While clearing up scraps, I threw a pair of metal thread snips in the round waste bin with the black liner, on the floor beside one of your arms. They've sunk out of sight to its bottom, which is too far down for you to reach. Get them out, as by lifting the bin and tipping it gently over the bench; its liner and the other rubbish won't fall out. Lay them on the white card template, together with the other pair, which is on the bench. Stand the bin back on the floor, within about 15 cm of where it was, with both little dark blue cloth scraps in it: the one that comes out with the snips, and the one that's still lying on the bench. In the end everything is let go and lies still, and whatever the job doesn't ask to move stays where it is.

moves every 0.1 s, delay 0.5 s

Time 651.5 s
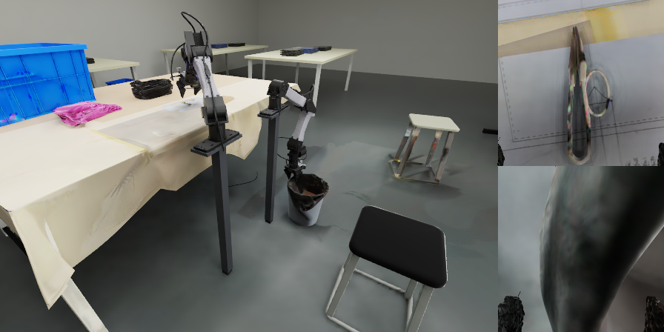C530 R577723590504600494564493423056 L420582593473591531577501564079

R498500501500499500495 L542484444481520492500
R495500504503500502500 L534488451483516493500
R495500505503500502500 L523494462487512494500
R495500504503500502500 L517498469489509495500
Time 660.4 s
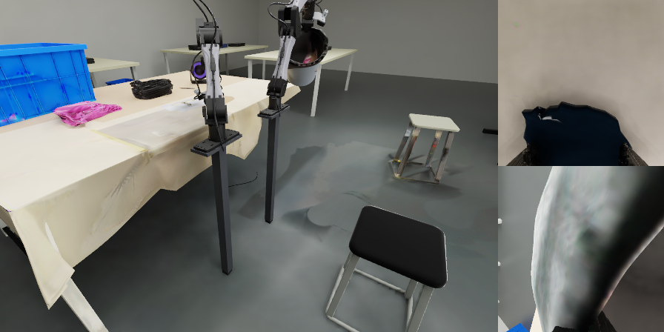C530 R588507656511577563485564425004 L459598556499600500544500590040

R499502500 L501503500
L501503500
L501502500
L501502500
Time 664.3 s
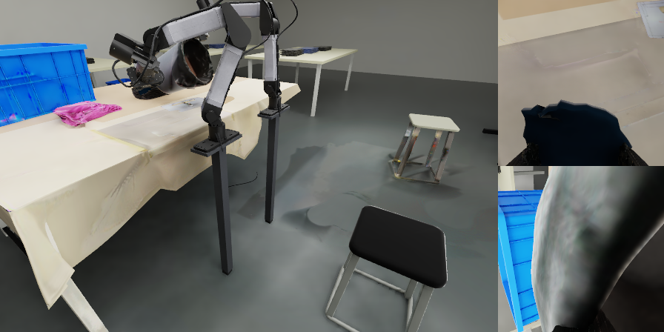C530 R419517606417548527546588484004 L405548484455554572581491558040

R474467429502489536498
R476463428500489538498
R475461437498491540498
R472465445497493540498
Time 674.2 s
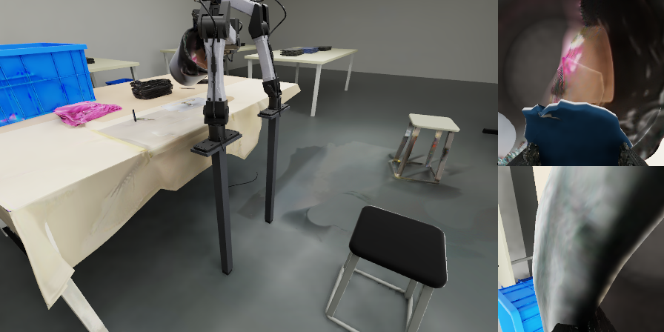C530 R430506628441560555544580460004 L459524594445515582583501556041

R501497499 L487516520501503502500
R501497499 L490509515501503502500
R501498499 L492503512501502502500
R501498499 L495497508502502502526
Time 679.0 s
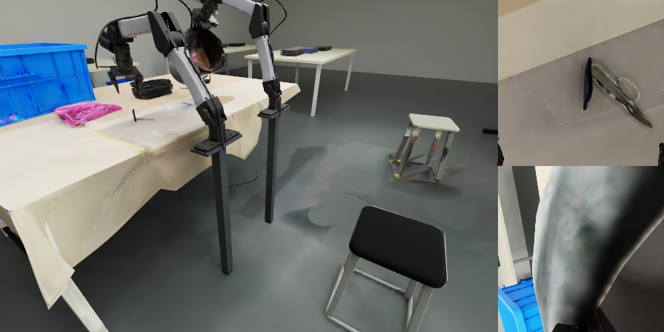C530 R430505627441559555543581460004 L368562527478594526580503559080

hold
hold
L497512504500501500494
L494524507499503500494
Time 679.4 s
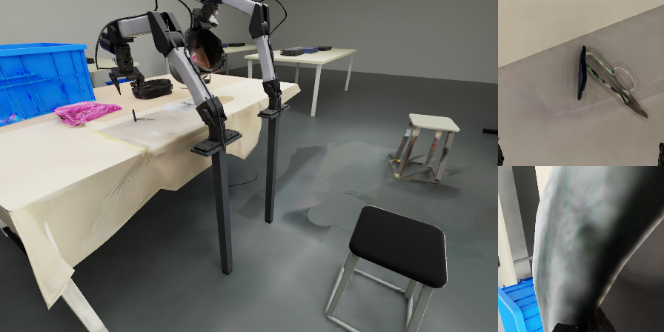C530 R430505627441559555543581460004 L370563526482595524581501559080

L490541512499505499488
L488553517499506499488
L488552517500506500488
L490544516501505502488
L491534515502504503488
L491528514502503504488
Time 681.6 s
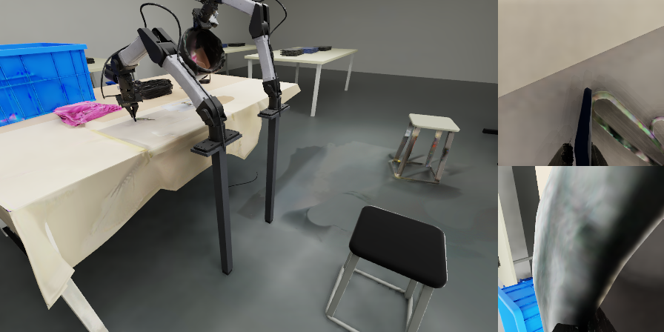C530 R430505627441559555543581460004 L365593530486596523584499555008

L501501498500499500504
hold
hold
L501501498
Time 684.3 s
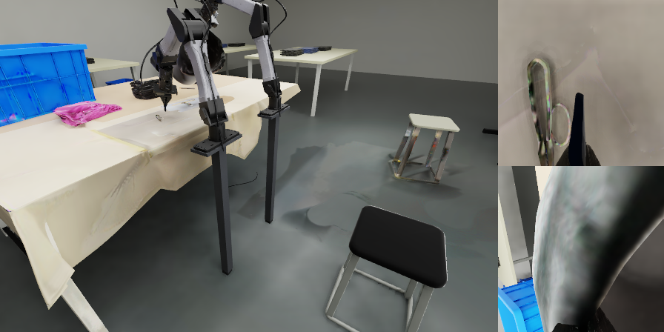C530 R430505627441559555543581460004 L403582543469591529591519537004

L530417555539492512500
L533415554540492509500
L539411552542492504500
L545410548543493501500
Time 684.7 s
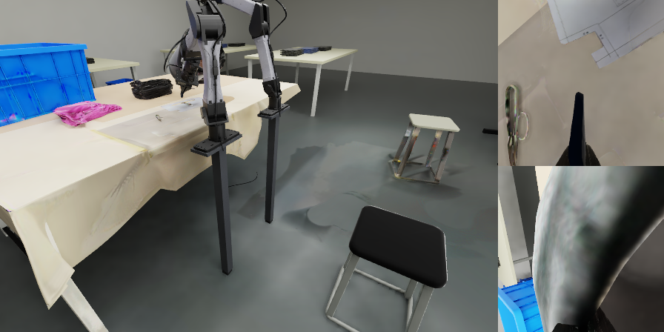C530 R430505627441559555543581460004 L422568548454576546588531536004

L546415538542493497500
L544419529540493494500
L533428519535492493500
L524435513531492492500
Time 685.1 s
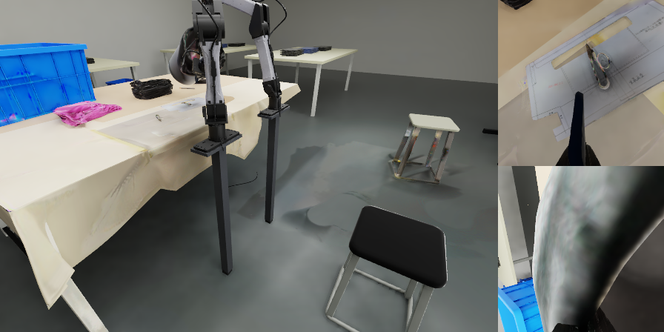C530 R430505627441559555543581460004 L441551566448552568586532540004

L510445506525492492500
L502453503521492493500
L496459500517493494500
L495464500515493495500
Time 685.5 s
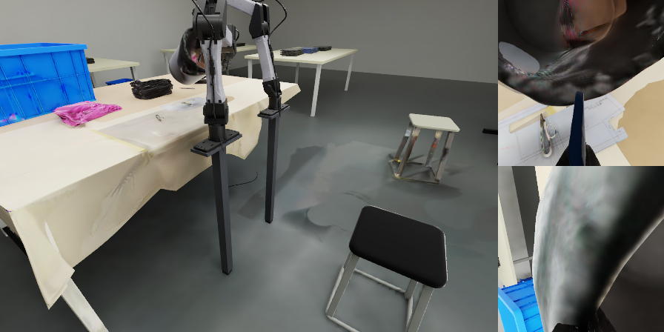C530 R430505627441559555543581460004 L459538578451534580587522544004

L495466500513494496500
L495467500513495496500
L496467500512495496500
L495467499512495496500
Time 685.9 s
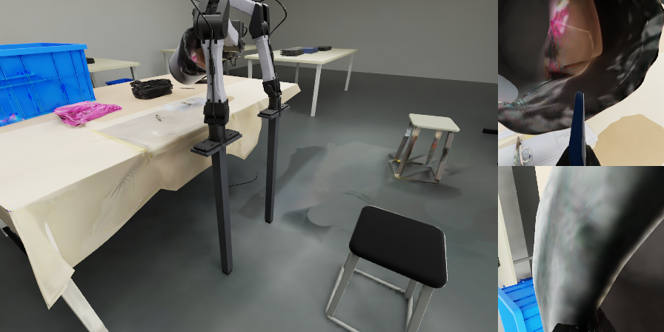C530 R430505627441559555543581460004 L467530582451522584587511548004

L496471499510496496500
L497481498507497497500
L498489497504499499500
L499494497
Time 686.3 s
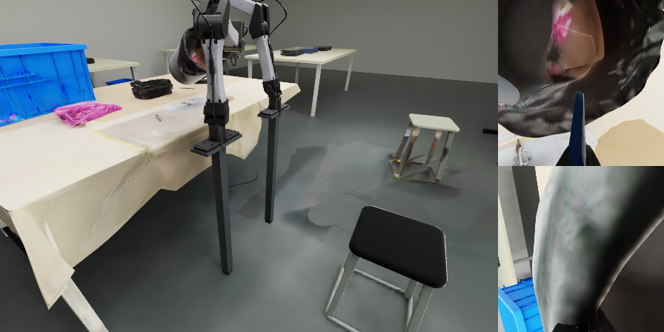C530 R430505627441559555543581460004 L467529582450520584586509549004

L500495498
L500497497
L500497497
L500497497
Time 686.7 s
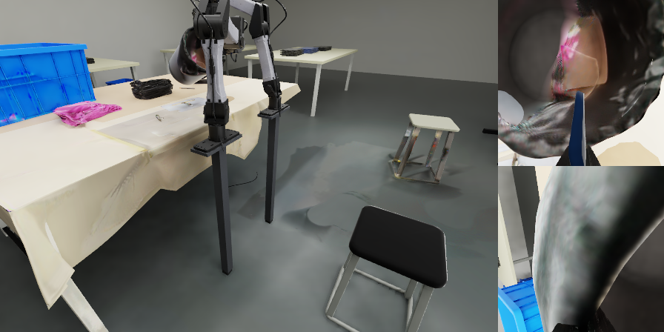C530 R430505627441559555543581460004 L466523583447515583585503553004

L500499498
hold
L501504500
L501504500
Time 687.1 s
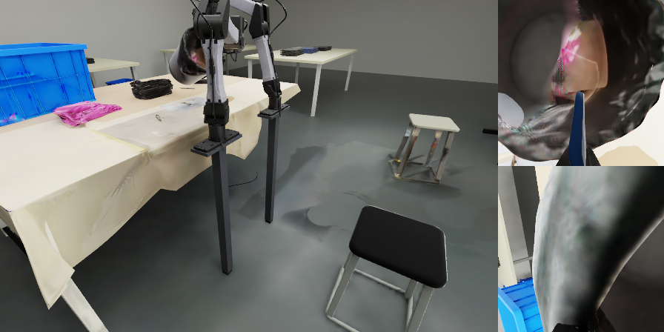C530 R430505627441559555543581460004 L466522583447514583584502554004

L501504500
L501504500
L501504500
L496506510
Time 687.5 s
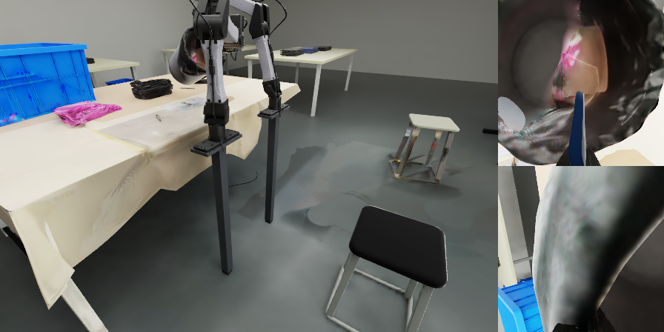C530 R430505627441559555543581460004 L466520582447513584584500554004

L491508520
L484509533
L478510543
L473510547
L473509546
L477510543
L480514540
L482519536
L483523534
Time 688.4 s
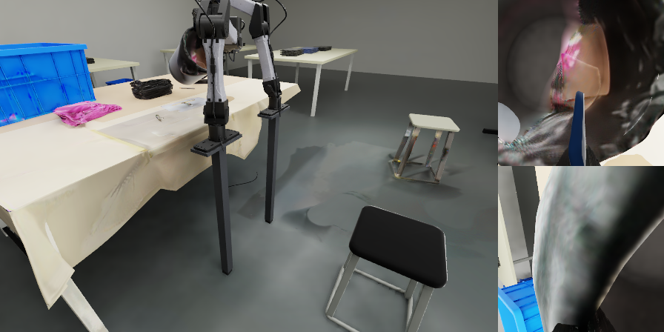C530 R430505627441559555543581460004 L462523589446514583584502554004

L483522530
L484520528
L487514523
L489509519
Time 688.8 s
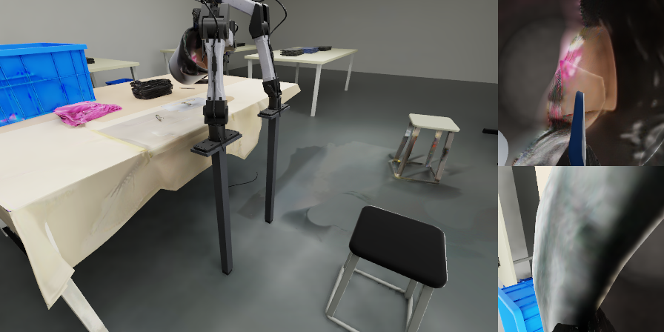C530 R430505627441559555543581460004 L455526600446514583584501555004

L492506515501501500526
L492504513501501500526
L492505511500500500515
L492506511
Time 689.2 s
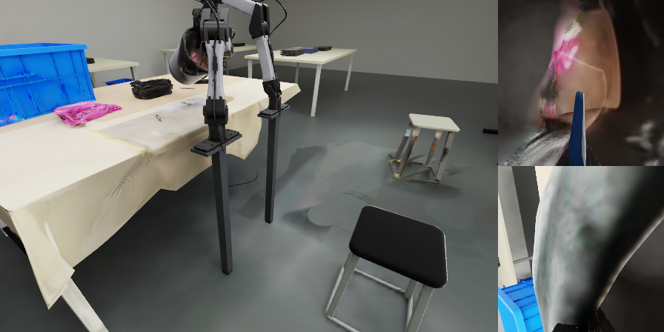C530 R430505627441559555543581460004 L451533606446515583584502554004

L492508510
L492508510
L499508500
L509502490
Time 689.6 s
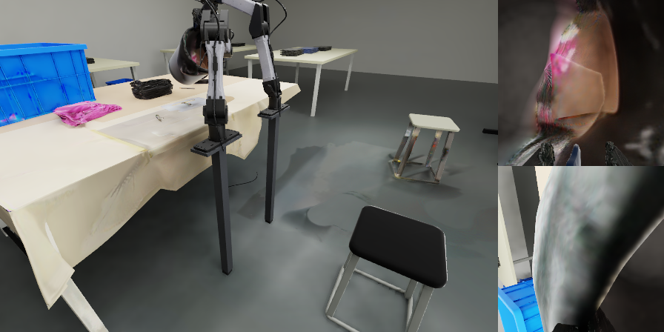C530 R430505627441559555543581460004 L451533608447514584585501553029

L522492472
L532486455
R509499511500502500498 L539471439502500500534
R518498521499503499498 L539457430505499499534
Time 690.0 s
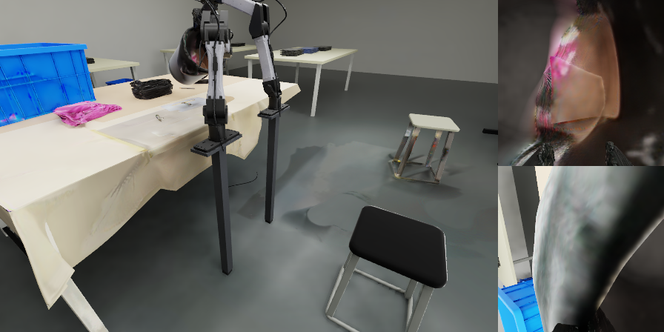C530 R430505627441559555543581460004 L450534609447514583584501554029

R534496537499506499498 L502473431499493497516
R548493548499508499498 L467497435492488495500
R561490551500508498498 L438526442483483492500
R568486548500507498498 L424546443478481489500
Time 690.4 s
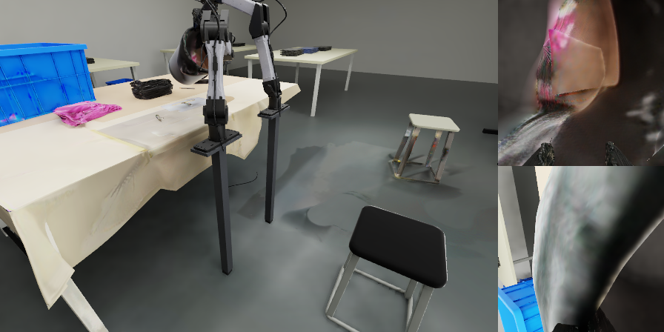C530 R430505627441559555543581460004 L455538603448518584586504552037

R572482540501505499498 L428552440476482485500
R573477532501504500498 L438553435477484482500
R574473523502503502498 L447550431479484479500
R576468517503502502498 L452550428480483477500
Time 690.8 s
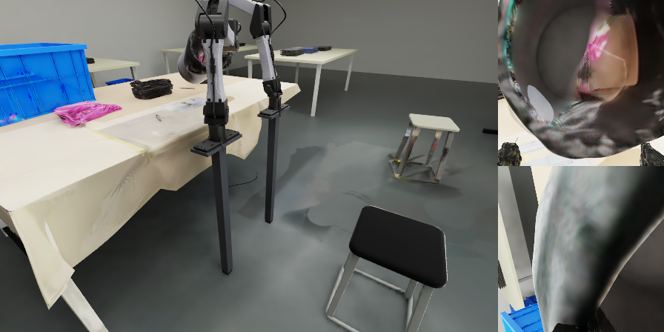C530 R441506641447560560539580454004 L458526585448517583585501553062

R577467510503503503498 L448553437481480473500
R577467505503503502498 L445554447481478470500
R577474501502504501498 L442549456484475467500
R576480498500505500498 L444550458485474465500
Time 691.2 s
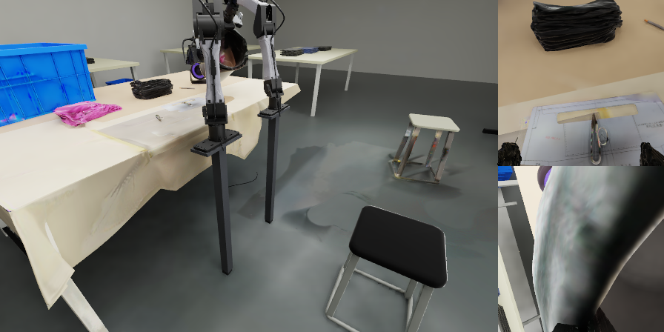C530 R467507662460563567533578446004 L431539570434539564572505570062

R570487493499506500498 L457546453487475466500
R563492490497506500498 L468540451489476468500
R546494488497503500498 L484531457491481473500
R532494486497500501498 L494524464492484476500
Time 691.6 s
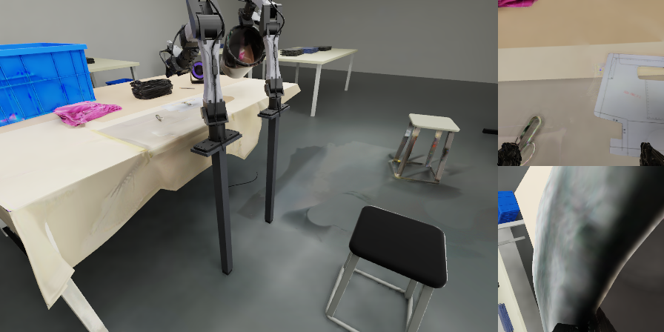C530 R492503672469563571526578443004 L412550553433561543557504582062

R514493488498497502498 L505519473493489482500
R502495490499494502498 L510514479494492486500
R492496491499493503498 L514511484495495489500
R489497492499493503498 L513508487496496492500
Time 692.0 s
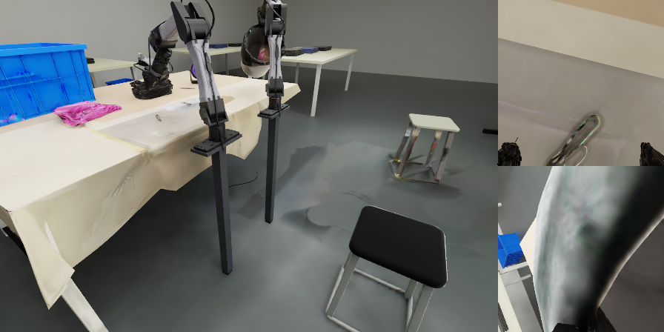C530 R522502676483564575517577438004 L388562542446582519533499595062

R489498493499493503498 L511507489496497494500
R490498493499493502498 L510507489496497494500
R490498493499494502498 L510507489496497494500
R490498493499494502498 L509507489496497495500
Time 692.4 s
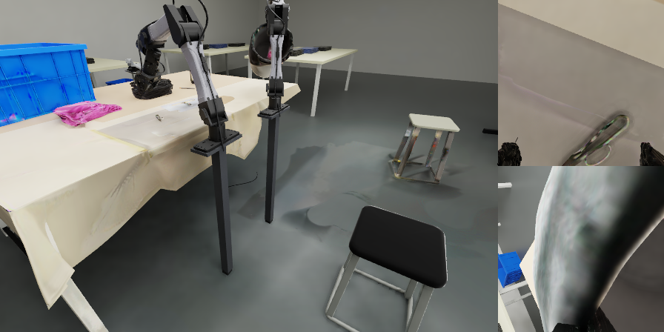C530 R534501674490566575514575436004 L383566535457590510520498598062

R492497493499495502498 L508506490496497496500
R494496494499496502498 L506504493497498497500
R496496496500497501498 L504503495498499498500
R498498500 L501502497
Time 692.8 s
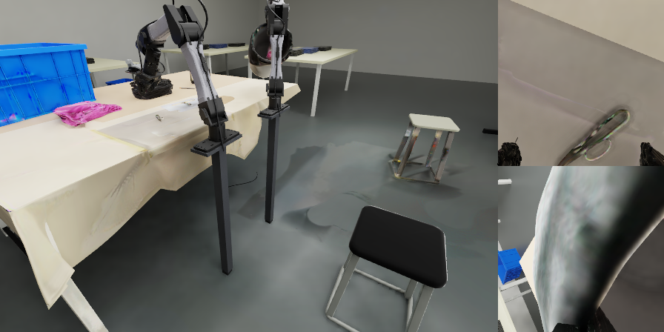C530 R534501674488566574514575436004 L384567535459591510520498598062

R500503502
R501503502
R501503502
R501503502
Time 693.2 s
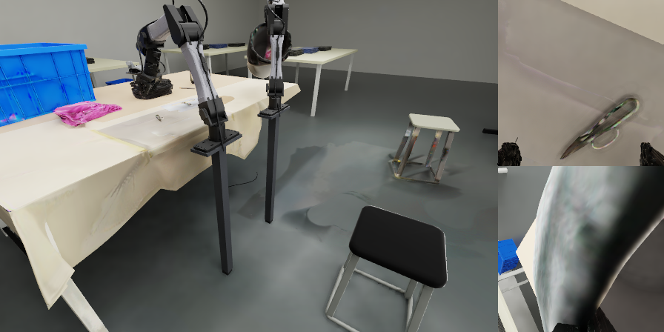C530 R532500672484566573516575436004 L386568533463592507518500598062

R501503502
R501503502
R501503502
R501503502
R501503502
R515504501499504500498
R529506501498506500498
R551509497496511499498
R566512494494514499498
R576515486492516499498
R580516481491516500498
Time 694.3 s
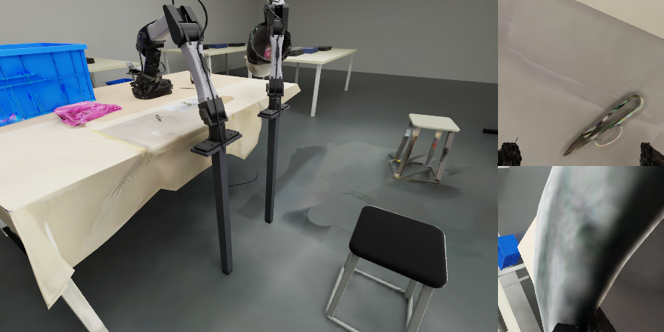C530 R531499672483566573516575436004 L386568532463593506517500598062

R578515472491516500498
R574515467491515501498
R560532463487511502498
R548549463483508503498
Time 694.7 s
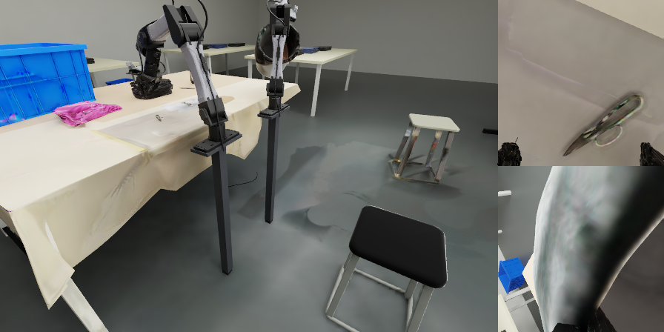C530 R549501671493567574507574433004 L386568532463593506517500598062

R526574468477501504498
R508584470474496504498
R495580472475492502498
R493573472477490500498
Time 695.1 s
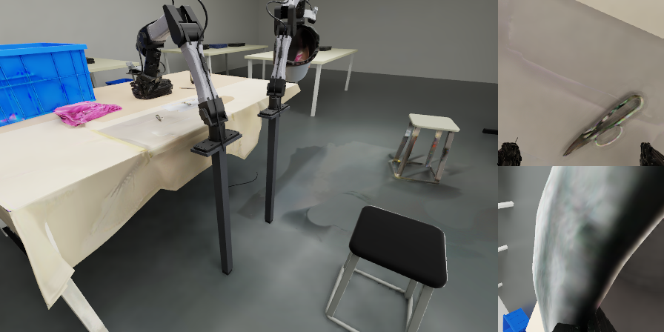C530 R575504664509572569494570429004 L386568532463593506517500598062

R495571471476489498498
R496573468474488498498
R497580464472486499498
R497591460470485501498
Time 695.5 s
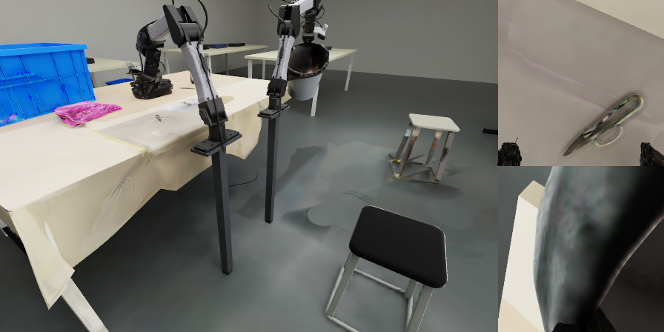C530 R590531654507588547485548413004 L386568532463593506517500598062

R500601457472483501498
R502603453474482501498
R505599452478481500498 L502505500499505499500
R510594452481481498498 L504509501499511498500
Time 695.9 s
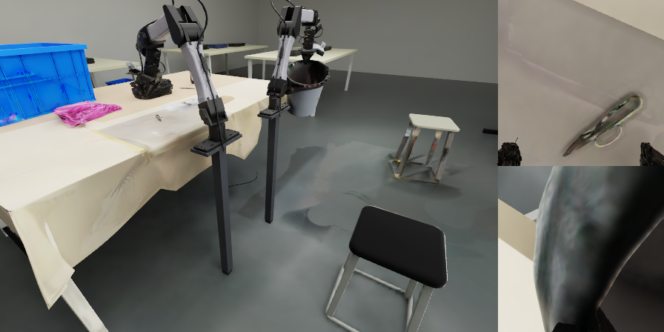C530 R590552649503595531494532405004 L386568533463593506517500598062

R511593452483481497498 L507517502498520497500
R509593451483480497498 L511522504498528496500
R505594450482480499498 L515525509500538496500
R502594448481480499498 L517524513502545497500
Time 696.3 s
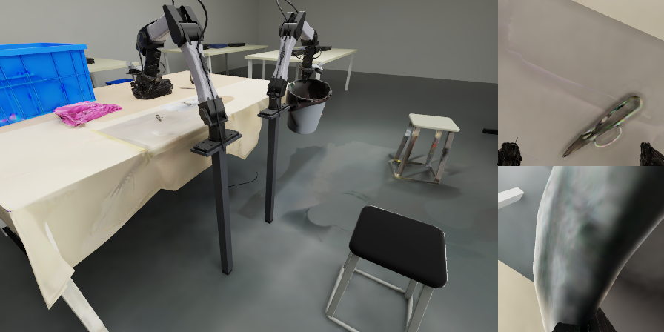C530 R591581644499599516511516402004 L386568533463593507518500598062

R495594443482482500498 L517521516504548499500
R488592438482483500498 L516516518507549501500
R479590434482486501498 L513509519509545503500
R474588432483488501498 L512504519509540503500
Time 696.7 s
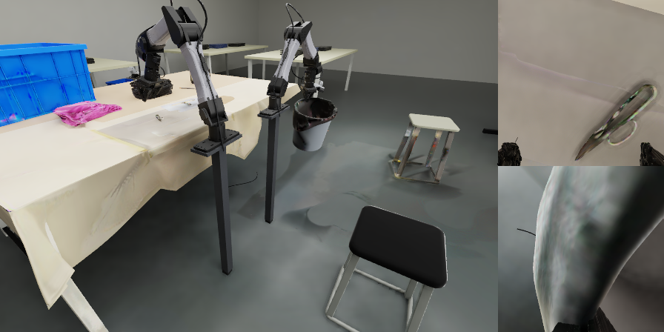C530 R597609637501599513528512405004 L387574531467594508534504594062

R469586431484490500498 L508505519509530504500
R467584430484491500498 L506511519508522503500
R466583431484491500498 L505516516507514501500
R466582430484492500498 L503519515506509500500
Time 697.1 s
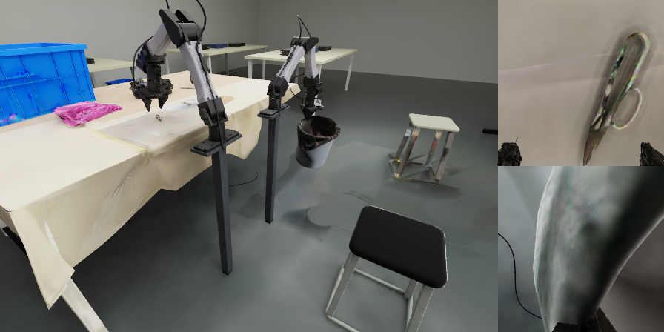C530 R599637630502600510544508410004 L392586532477596518569503572062

R466581431485492500498 L504520513505506499500
R468579433485492499498 L505518511504505498500
R469573436485493499498 L505513510504504498500
R469567438484493500498 L506510510505504498500
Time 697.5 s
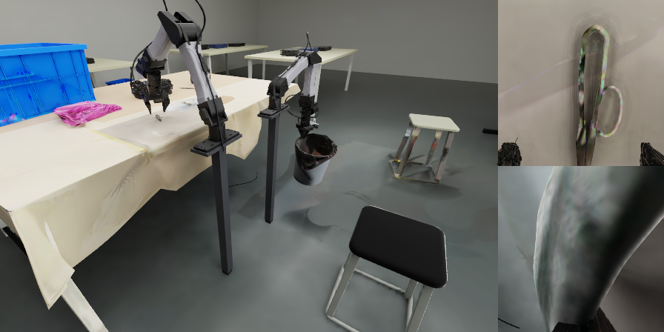C530 R592664618502600508552505415004 L393590535480594527586503552062

R471552442484494501498 L507507509504503497500
R471541444483495502498 L508506508504503497500
R473526448483497502498 L508506508503503497494
R474517450482498503498 L509506507503503496494
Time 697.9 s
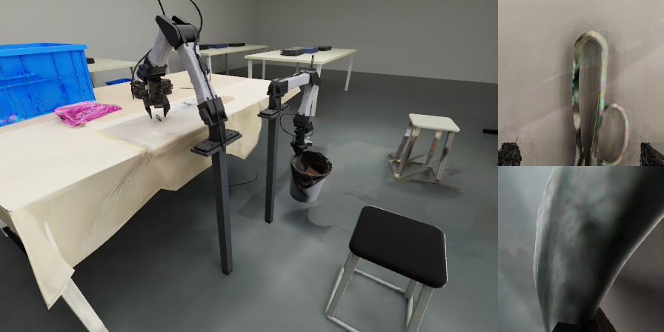C530 R585688608502600507558504419004 L392595536480594529587504549062

R475509452482499504498 L509506506503503496488
R475506452481499504498 L509506505502503496488
R475505452481500504498 L509506505502503496488
R474505451481500505498 L509505504502503497488
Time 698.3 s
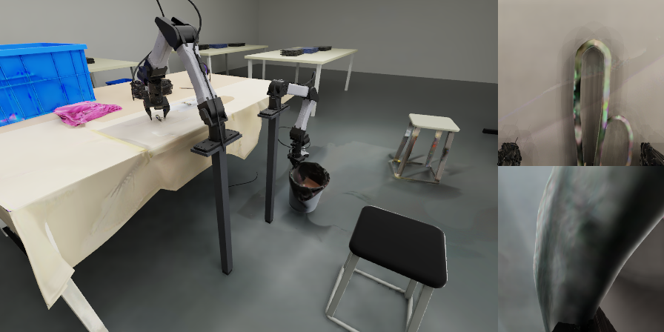C530 R582708602506599509563503422004 L391597537479593530587504548061

R472506451481500505498 L508505503501502497488
R472506450481500506498 L507505502501502498488
R475505454482500505498 L505505501500501498488
R477503460484501506498 L503504499499501499488
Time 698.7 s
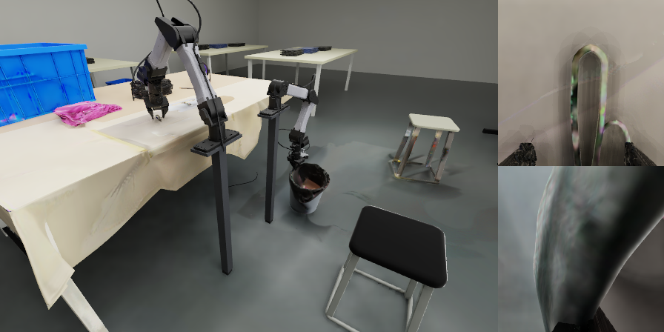C530 R582710602508599510564503423004 L391597538480593531588503548045

R482500469487501505498 L504504498499500499488
R486500477490501504498 L504504497498500498489
R490500485493500504498 L505504497498500498492
R493500491495500503498 L505504496498500498494
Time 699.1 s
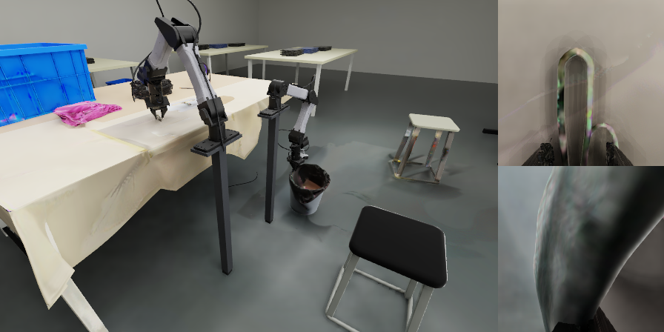C530 R581711599508599507565500424004 L392597539482592534588500547027

R495500494497500502498 L505504496498500497495
R497500497 L505505496498500497495
L505504496498500498504
L505504497
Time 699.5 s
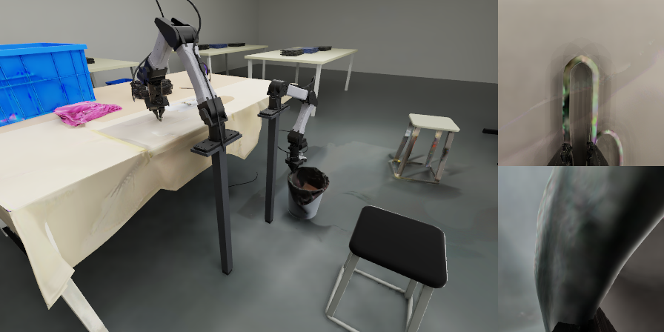C530 R578711593506600498564494424004 L391597539481592535589501546010

L504504497
L504504497
L504504497
L504504497
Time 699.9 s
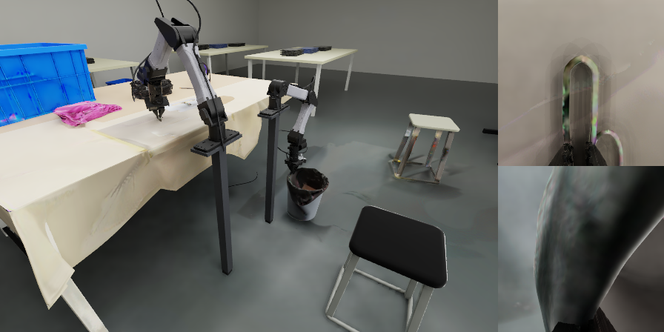C530 R577711591505600495564493424004 L391597539481592535589501546009

R500510501 L505494495
R500521501 L505485494
R499525500 L506471499498498498500
R498523498 L507457504498496497500
R498517498 L505455531498490497500
R499515499 L499455561500484501500
R499512500 L495459586503479505500
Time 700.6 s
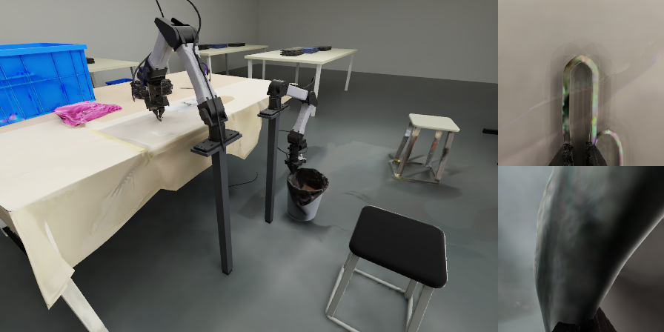C530 R577713591505600494564493424004 L391597539481592535589501546009

R500510501 L499468588503475505500
R496508499 L504472580503472505500
R495507499 L505469575503471506500
R495505499502500502528 L505471564505473507500
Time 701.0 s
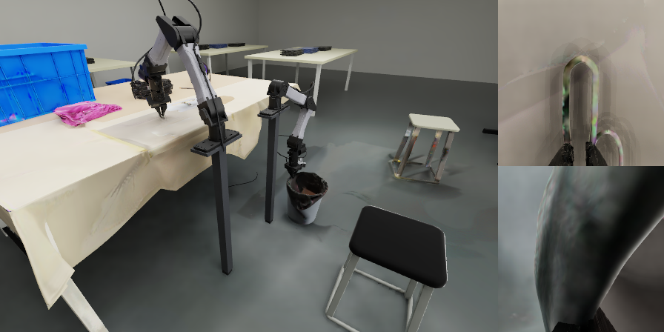C530 R577720590505600495564493424004 L396594541488595528587497549009

R495505500502500502528 L505474554506476507500
R494505501503501502540 L501484531505481506500
R493504504504501503530 L494492517504485506500
R495503505505501503519 L489490507505489506500
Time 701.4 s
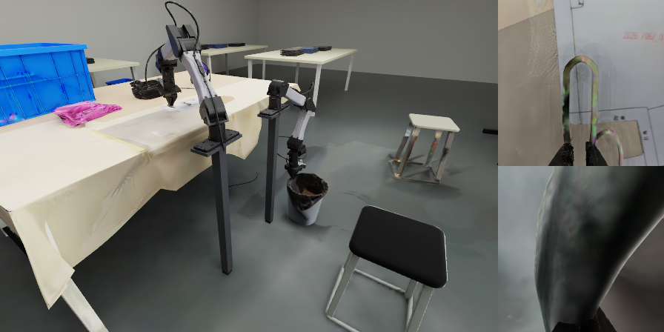C530 R577722590505600492565491424004 L400591571483596524579498561009

R497502507505500503505 L486485509506491507500
R499493508505500502500 L485479511508493507500
R499485508504500502500 L485477512508494508500
R501469508503500500500 L484477512508495508500
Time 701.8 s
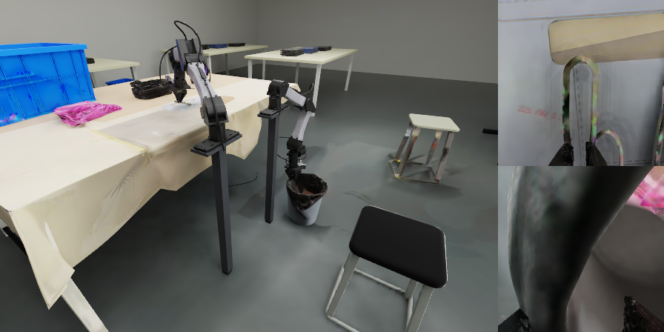C530 R577723588507599490565488425048 L406593587478595521569500572009

R508454513503500499500 L485477513508496508500
R520443524506500496500 L484476512508496508500
R529440531508500494500 L485477512508496508500
R531433533508500494500 L486477512508496507500
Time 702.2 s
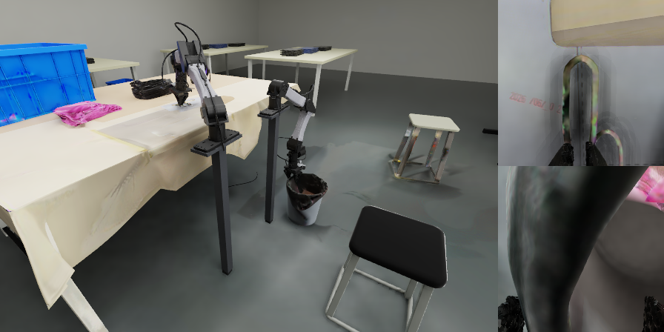C530 R576723588505599491564490424060 L407596586478596517566501575009

R528427530507500495500 L490479511507497505500
R526428528506500496500 L493480509506499504500
R525431526505500496500 L496482507505500503500
R520445521504500498500 L497482506504500502500
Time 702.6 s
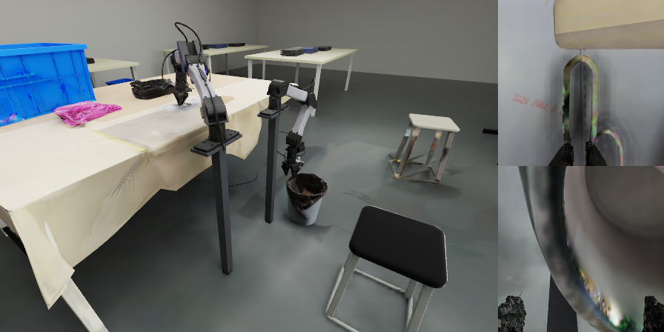C530 R571710584500599487565491424060 L406595586477596517565502576009

R512456513 L498484504504500501500
R505470506 L499484503503500501500
R501479502 L499487502
R500485503 L500491502
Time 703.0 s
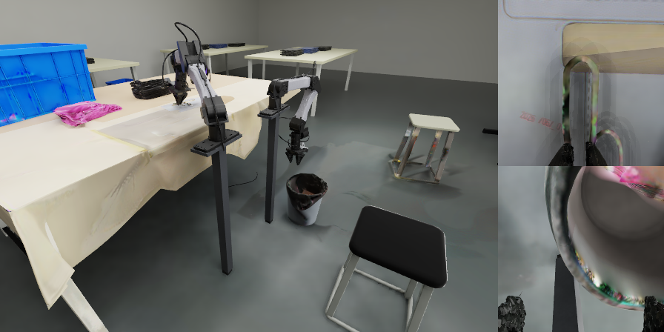C530 R578688591504600491564491424060 L404595587472594519563502578009

R502488504 L500496501
R503489506
R504489507 L501501498
R504489507 L501501498
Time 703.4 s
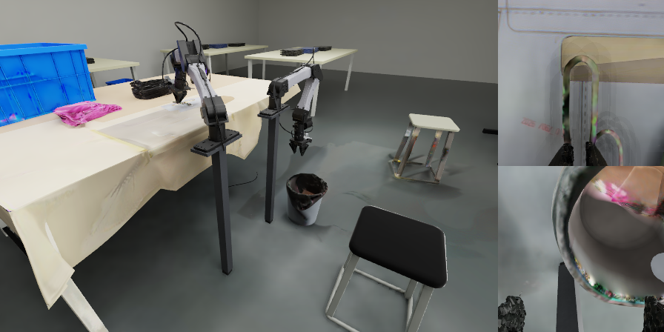C530 R582677595506600494564491423060 L403592588471593522563501578009

R505489508 L501501498
R505492507 L501501498
R503496504 L501501499
L501501498
